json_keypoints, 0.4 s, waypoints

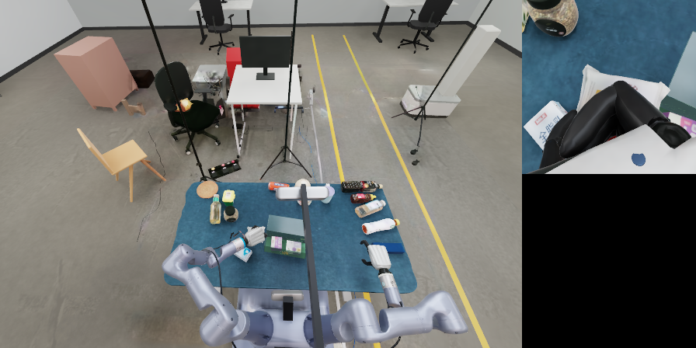R 319 -397 193, 40 47 -79, 88 3 47, 68, tips -23 85 129, -37 142 142, -32 79 89, -45 82 71, -59 81 57. L 433 148 129, 46 14 -88, 24 -97 -3, 83, tips -2 82 133, 13 153 145, 18 81 91, 33 83 75, 50 82 65. Camera -69 72 1285, 63 3 -77, 2 -100 -3
{"right": {"points": [271.1, -452.9, 287.3, 280.3, -398.1, 172.1, 358.4, -395.6, 213.4], "thumb": [-22.6, 85.3, 128.7], "index": [-36.6, 142.3, 142.4], "middle": [-32.4, 79.4, 89.4], "ring": [-45.0, 81.8, 71.0], "little": [-59.5, 81.1, 57.0]}, "left": {"points": [377.1, 131.0, 234.4, 445.0, 97.7, 128.0, 420.1, 197.5, 130.6], "thumb": [-1.8, 82.4, 132.9], "index": [12.8, 153.2, 144.8], "middle": [17.7, 80.6, 90.7], "ring": [32.6, 83.0, 74.9], "little": [49.6, 81.6, 64.9]}}

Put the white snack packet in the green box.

{"right": {"points": [271.1, -453.0, 287.1, 278.0, -398.2, 170.7, 360.7, -395.6, 214.5], "thumb": [-22.6, 85.4, 128.6], "index": [-36.7, 141.8, 142.4]}, "left": {"points": [363.5, 24.3, 242.6, 423.2, 12.0, 135.2, 416.6, 69.7, 140.7], "thumb": [-1.8, 82.1, 133.2]}}
